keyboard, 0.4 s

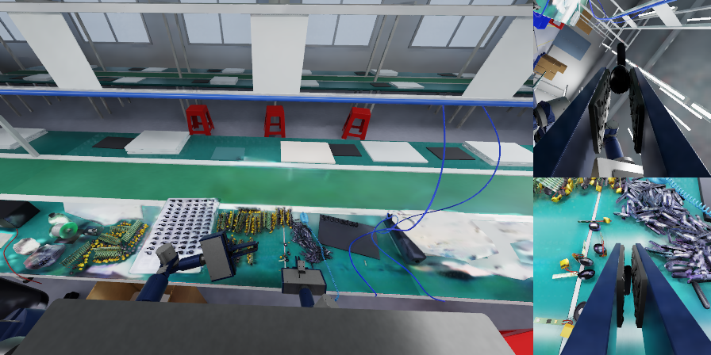R 141 802 360, 3 55 84, 100 0 -4, 5. L -43 605 319, 96 -26 12, -28 -73 62, 14. Base. Camera 848, 0 66 75, 100 -1 0

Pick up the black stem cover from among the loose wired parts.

R> f2 s3 i4 x3 L> x5
